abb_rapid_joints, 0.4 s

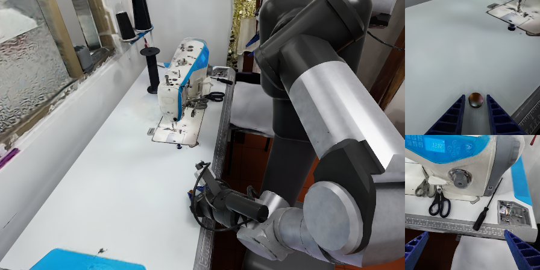R joints 55 -47 -45 -126 -110 47 -145, 237 -421 200, 74 30 -60, 38 -92 2, 103. L joints 40 61 -29 -111 49 -26 109, 190 278 26, 80 -37 -47, -42 -91 0, 31. Camera -20 658 652, 31 -67 -67, -91 -41 -1
T_ROB_R: MoveAbsJ [54.9,-46.8,-44.7,-126.1,-109.5,47.1,-144.9], vmax, fine, tool0;
T_ROB_R: g_MoveTo 103.4;
T_ROB_L: MoveAbsJ [39.9,61.5,-29.4,-110.8,48.5,-26.0,108.8], vmax, fine, tool0;
T_ROB_L: g_MoveTo 31.2;

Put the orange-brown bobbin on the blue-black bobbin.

T_ROB_L: MoveAbsJ [36.3,59.6,-31.7,-107.0,47.5,-26.1,107.9], vmax, fine, tool0;
T_ROB_L: g_MoveTo 10.4;
